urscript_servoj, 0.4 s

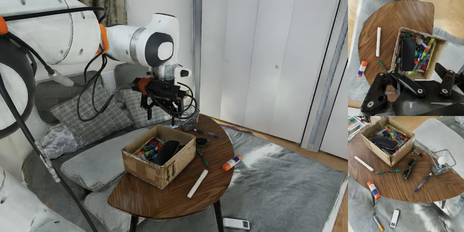R joints 6 -20 1 -122 6 104 -9, 456 77 224, -5 10 -99, -25 96 11, 89. Camera -49 -351 583, 72 53 -45, 57 -82 -5
servoj([0.0979, -0.3421, 0.0150, -2.1356, 0.1038, 1.8224, -0.1590])
rq_move(0)

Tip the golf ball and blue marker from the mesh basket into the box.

servoj([0.0944, -0.1983, 0.0368, -1.9630, 0.0732, 1.8736, -0.0940])
